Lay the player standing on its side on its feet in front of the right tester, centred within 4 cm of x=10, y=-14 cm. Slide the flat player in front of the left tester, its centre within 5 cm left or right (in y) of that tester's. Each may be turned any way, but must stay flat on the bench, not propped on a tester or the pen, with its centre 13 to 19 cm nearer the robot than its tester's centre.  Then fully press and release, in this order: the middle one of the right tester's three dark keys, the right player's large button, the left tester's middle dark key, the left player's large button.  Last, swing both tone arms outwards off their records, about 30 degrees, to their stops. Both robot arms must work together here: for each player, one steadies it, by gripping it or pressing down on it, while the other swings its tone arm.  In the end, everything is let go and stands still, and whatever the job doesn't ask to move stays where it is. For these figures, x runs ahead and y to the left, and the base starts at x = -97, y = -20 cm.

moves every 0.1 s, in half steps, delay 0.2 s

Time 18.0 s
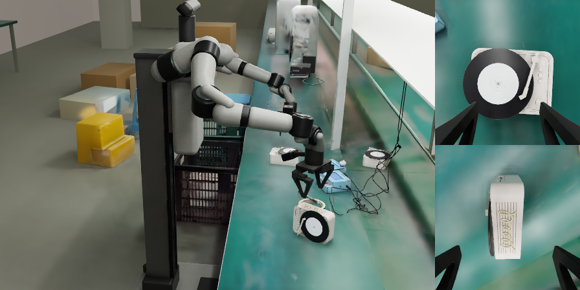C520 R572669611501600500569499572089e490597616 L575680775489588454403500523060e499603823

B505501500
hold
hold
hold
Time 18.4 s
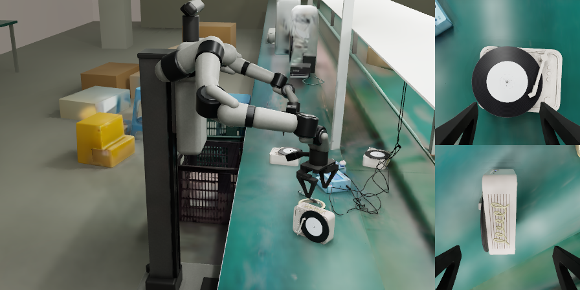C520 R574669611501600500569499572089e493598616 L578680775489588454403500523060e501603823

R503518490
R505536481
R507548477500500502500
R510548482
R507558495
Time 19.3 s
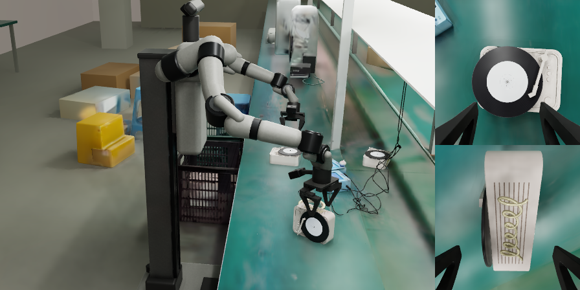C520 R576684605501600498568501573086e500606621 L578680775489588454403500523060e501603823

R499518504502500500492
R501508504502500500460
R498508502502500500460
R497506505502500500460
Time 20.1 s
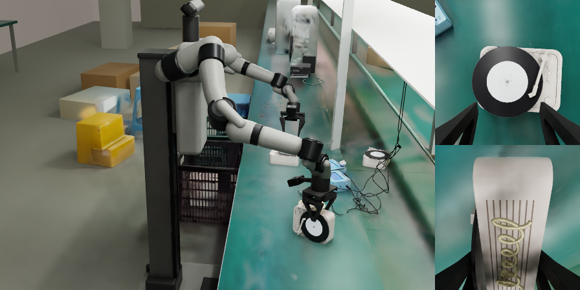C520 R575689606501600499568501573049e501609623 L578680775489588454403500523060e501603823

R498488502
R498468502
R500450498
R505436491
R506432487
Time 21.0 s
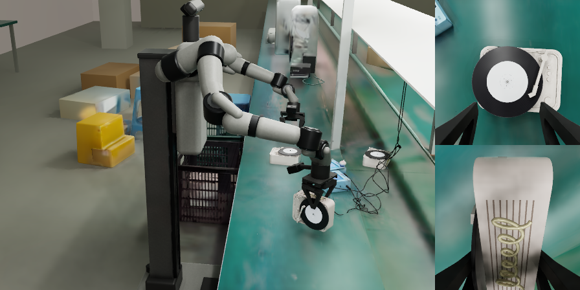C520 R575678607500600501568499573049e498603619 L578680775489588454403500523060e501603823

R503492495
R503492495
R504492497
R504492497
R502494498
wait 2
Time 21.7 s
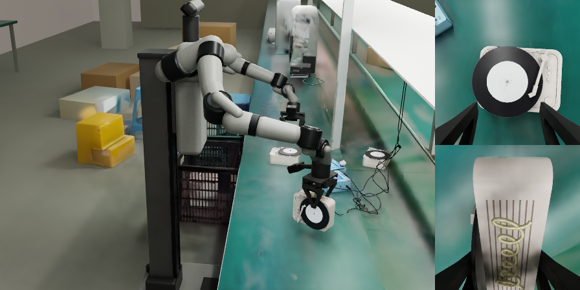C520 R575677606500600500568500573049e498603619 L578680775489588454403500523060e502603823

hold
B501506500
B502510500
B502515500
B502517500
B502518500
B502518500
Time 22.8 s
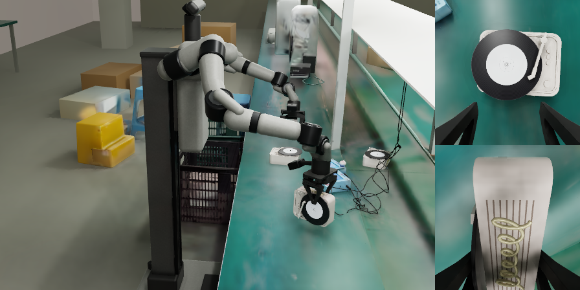C520 R576677613501600500568500573049e499602626 L579680782489588454403500523060e503603830

B502513500
B502509500
hold
hold
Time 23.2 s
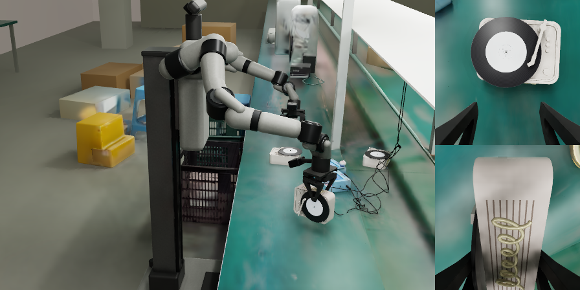C520 R577677617501600500568500573049e500602630 L580680786489588454403500523060e504603834

hold
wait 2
R498500516506516501490
R497498533512530502490
R489502538516536502490
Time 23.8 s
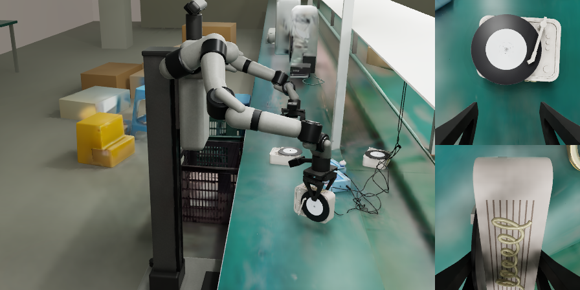C520 R578677619501600501571498570049e499602630 L580680787489588454403500523060e504603835

R480508531517536504490
R478512529517536506490
R483510535517536504490
R485506534515536504490
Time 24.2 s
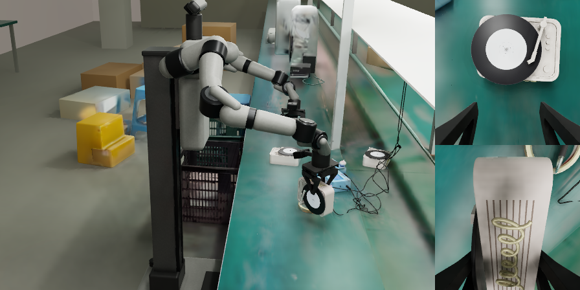C520 R578675627503599513587491549049e494600627 L580680787489588454403500523060e504603835

R485506536516536502490
R487506534516536502490
R487506534516536502490
R487506536516536502490
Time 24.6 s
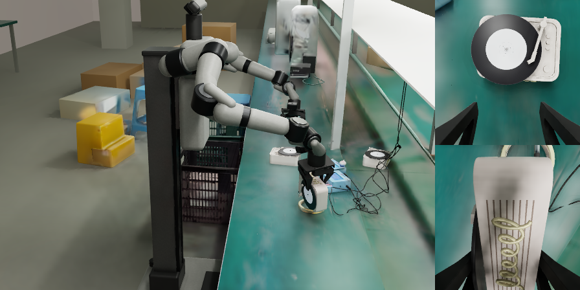C520 R577675635507597524596487524049e488597625 L580680787489588454403500523060e504603835

R487506536516536502490
R487506536516536502490
R489506536516536502490
R489506536516536502490
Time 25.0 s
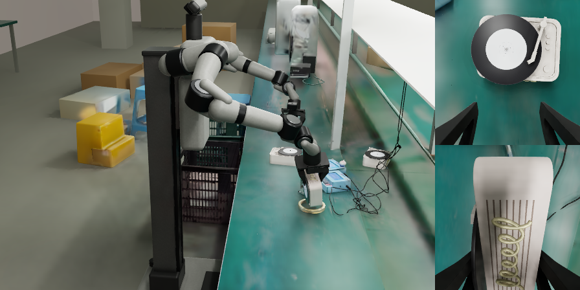C520 R576675643514593533599486497049e485594624 L580680787489588454403500523060e504603835

R489504536516536502490
R489506536516536502490
R489506536516536502490
R489506536516536502490
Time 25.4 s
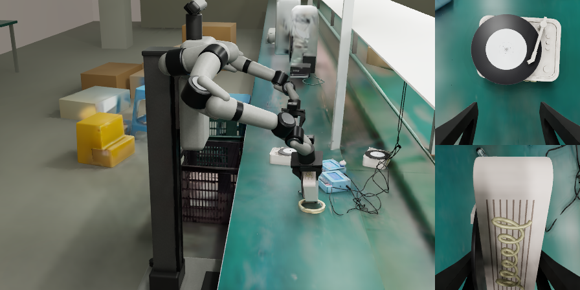C520 R575674651523589539595489470049e482592623 L580680787489588454403500523060e504603835

R489504538516536502490
R491504538516536502490
R491504538516536502490
R491504538516536502490
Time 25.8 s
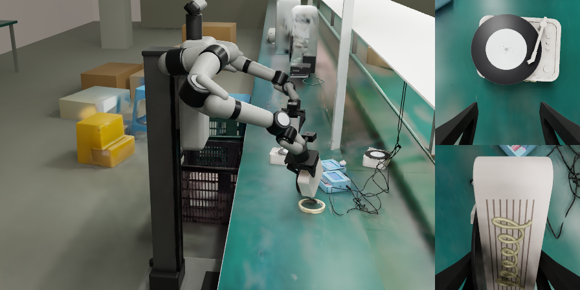C520 R574674659533584542583495445049e481591623 L580680787489588454403500523060e504603835

R491504538516536502490
R489506538517534504490
R489508540517532506490
R492508542517530508490
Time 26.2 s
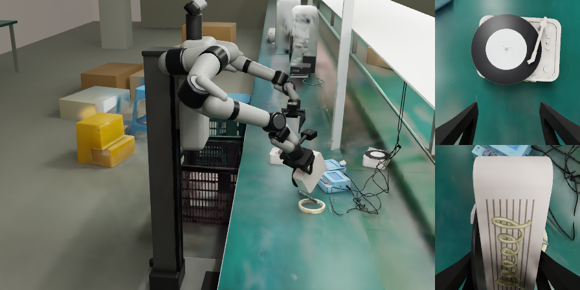C520 R573673666543580542567503426049e481592623 L580680787489588454403500523060e504603835

R493508548518530510490
R493508551518526512490
R491508552518524516490
R493510551519522518490
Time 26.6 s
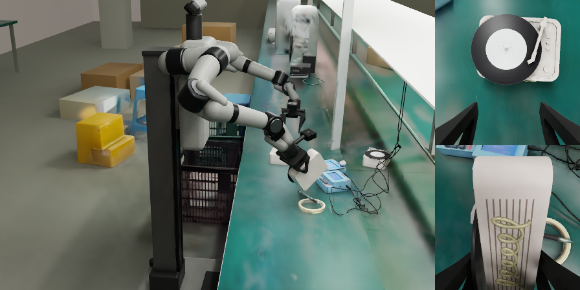C520 R572674673547578541551514415049e481596624 L580680787489588454403500523060e504603835

R493510551521520519490
R495512551521518523490e522532515
R496516545518516526490e527528516
R501512546518512528490
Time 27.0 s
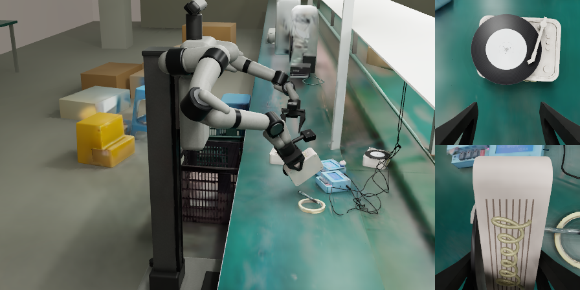C520 R569677685541578547533535412049e484603626 L580680787489588454403500523060e504603835

R503506550520512527490
R501510552522510529490
R498514555523508531490
R498516555521508533490e544514526
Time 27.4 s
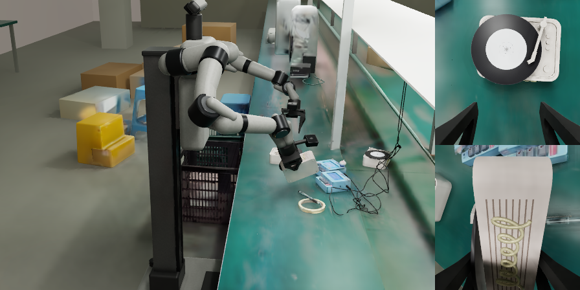C520 R568679694528578555517553417049e490609630 L580680787489588454403500523060e504603835

R498512555521508531490e548504526
R504510546518506526490
R507512537517506522490
R500526530513504518490
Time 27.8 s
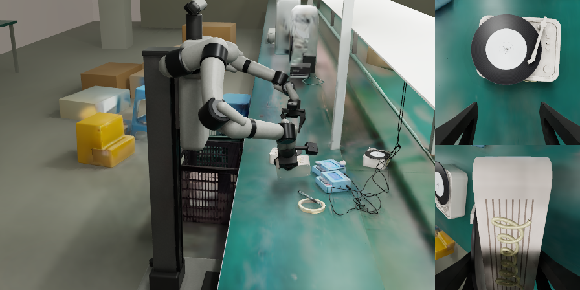C520 R566682705514574566500566425049e497613635 L580680787489588454403500523060e504603835

R499532520508504511490e529494516
R498538512503502506490e526484510
R506534501
R518518495
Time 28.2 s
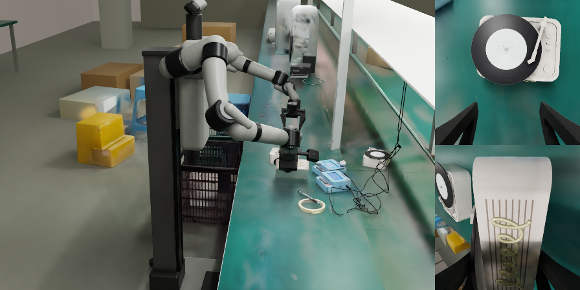C520 R563689710506571570491570429049e501614638 L580680787489588454403500523060e504603835

R505516495
R499520492498502500521e510486501
R501522492498502500521e514482502
R500524488496502501531
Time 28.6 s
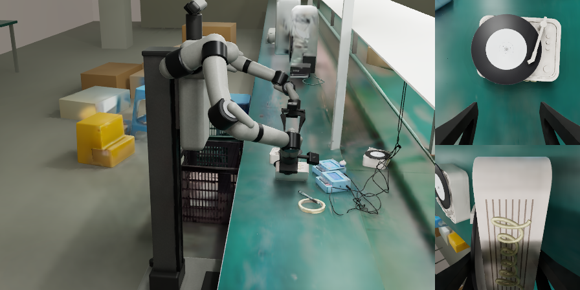C520 R566689710508570571493572431050e503613639 L580680787489588454403500523060e504603835

R501520492500502500516
R501520492500502500517
R498524488500502502510
R496524486500502502506e507496503
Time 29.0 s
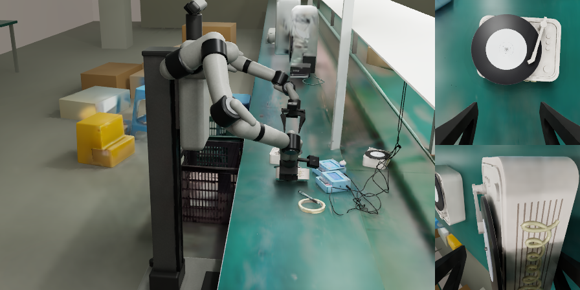C520 R566693708508571570493571429084e505611639 L580680787489588454403500523060e504603835

R495526482e504494501
R495522478
R500516474
R500510472
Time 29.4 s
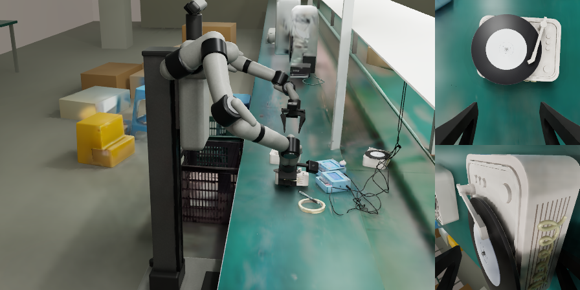C520 R565696706508570571491571430089e505611640 L580680787489588454403500523060e504603835

R501506465
R497486466
R497464468
R498428486
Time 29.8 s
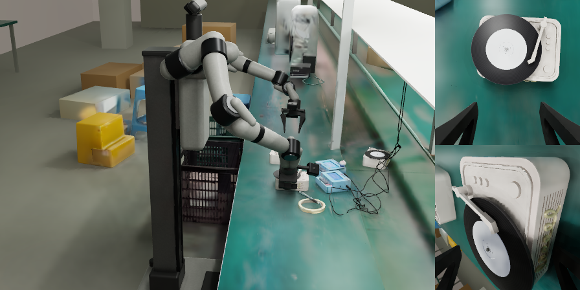C520 R565696701508570571492571430089e504608638 L580680787489588454403500523060e504603835

R500406502
R500438502
R501486492
R492516489
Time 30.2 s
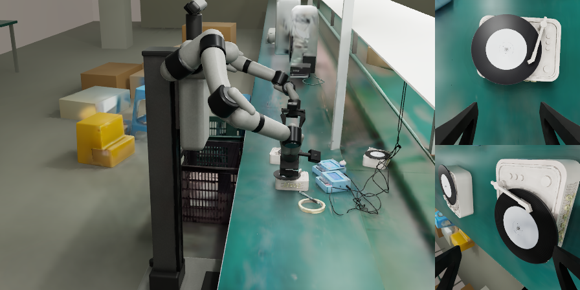C520 R567679702509569572493572431089e503602634 L580680787489588454403500523060e504603835

R491516491
R491516491
R491516491
R493514493
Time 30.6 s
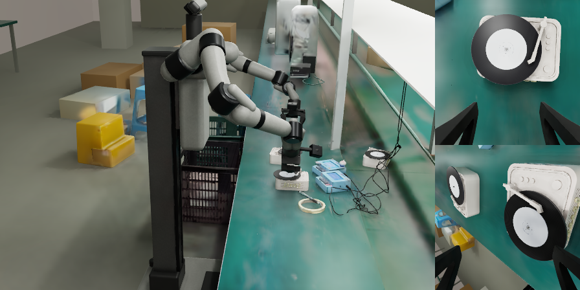C520 R566679701509570571493572431089e503600634 L580680787489588454403500523060e504603835

R495508495
R499504496
hold
hold
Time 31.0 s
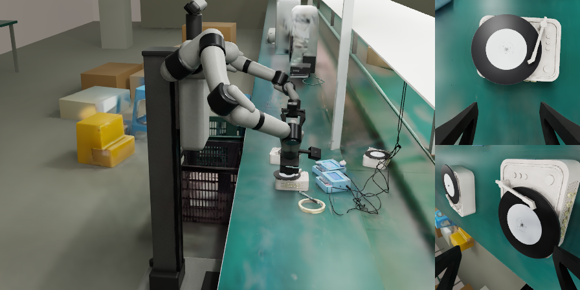C520 R565681700509570571492571430089e503600634 L580680787489588454403500523060e504603835

hold
R512502500493492491489 L500530500512502498500
R526504500487486482489 L500560502523502495500
R531498506489486481493 L497562494522502497500
R540492509489484477489 L501558492518500495500
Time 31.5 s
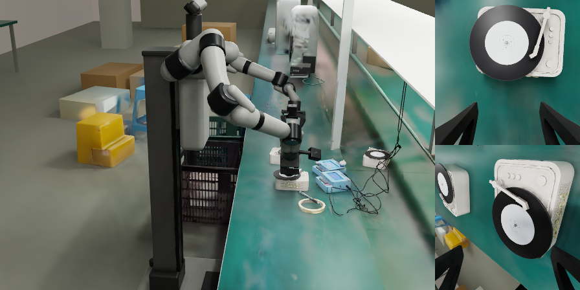C520 R566683699508574566498567425078e503601634 L580686788491592463403500524060e504606833

R549492503484480472489 L505562491517500494500
R535490505491486481494 L503540493510500497500
R536490509491486481489e520486509 L501530490504498499500
R543494504484482476489e522486513 L503526492506500497500
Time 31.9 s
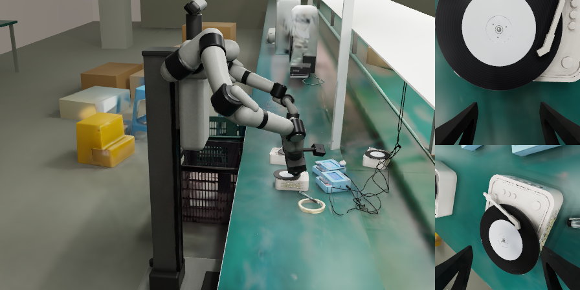C520 R571684699512579560516558420066e506601636 L578698786491596473403498525060e504614830

R549494505482478470482 L499520476504498497500
R548492511484478470489 L493508463
R546496508482478472482 L495500450500492498500
R544496510482476472489 L493498436498490498500
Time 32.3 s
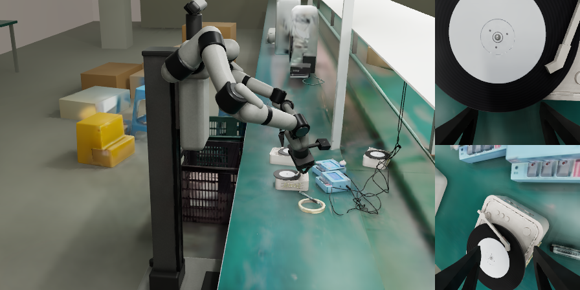C520 R579685698519584551535543417044e510600638 L578701784493597476403498523060e504618828

R546496508482476470482 L490498427496488499500
R546496508482476472489 L490498429498488498500
R546498508482478472483 L490498429498488498500
R546494510482478472489 L488496427496486499500
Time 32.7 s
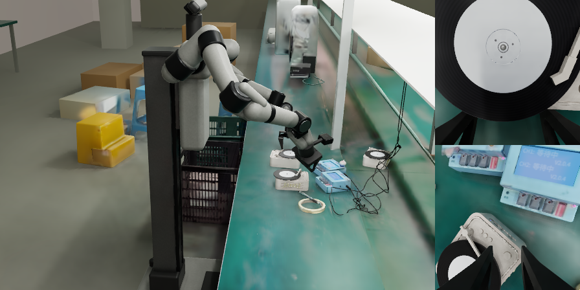C520 R586686698527586544552525419024e512600641 L577702775495597476401498516060e504621826

R540500511484480476484 L490494429496486499500
R540504509487482478491 L492494430498486498500
R529520508492488487500 L495494434497488496500
R518532512497494494500 L493492434495490497500
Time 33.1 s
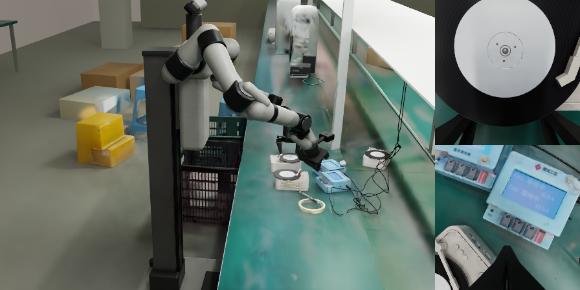C520 R595688698538585536567502426000e515601644 L574702762497597476400498504060e504627821

R508520513 L497492448498492498500
R500508512 L498492454498492498500
R501496510 L500486486
R503496508 L500478516
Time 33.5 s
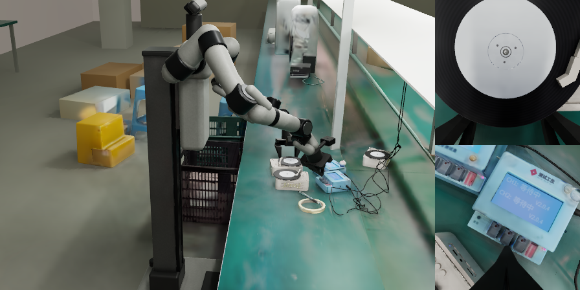C520 R597692699539585535568499427000e517603646 L572702753499597475400498497060e504630817

R503494508 L503458522492500497500
R503494508 L500450516490500497500
R503496506 L494460503490502499500
R503496506 L494468499492502501500e499476520
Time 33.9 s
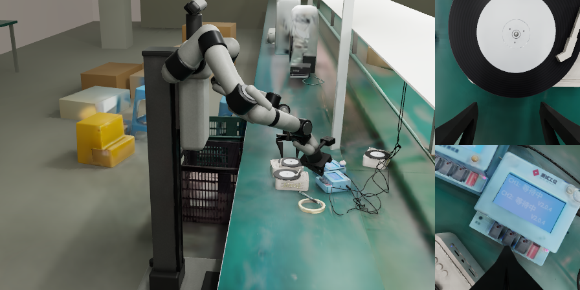C520 R597692699539585535568499427000e517603646 L574696755501596472400500496060e504629819

R502498502 L496472499492502501500e503476518
L502470498493502497500
L506472501493500497500
L499478496494500499500
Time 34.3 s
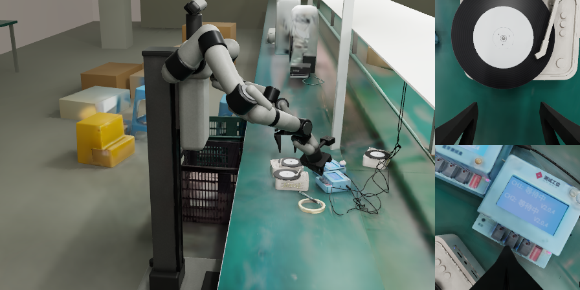C520 R597692700538585536569500428000e517604646 L573689756500594466400499496060e503625823

L497484496
L495484497496502499500
L500482498494500499500e504480514
L498484498e508478513
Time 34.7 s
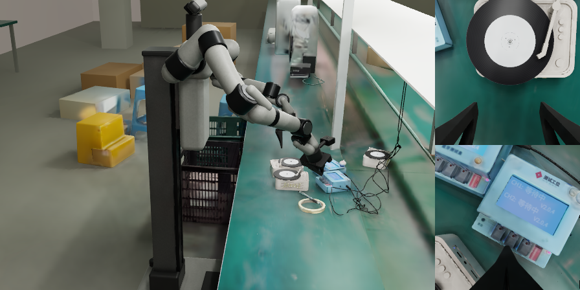C520 R597692700538585536569499428000e517604646 L573685755501593463400500496060e503623825

L500490498
L501492496
L501496496
L499496496
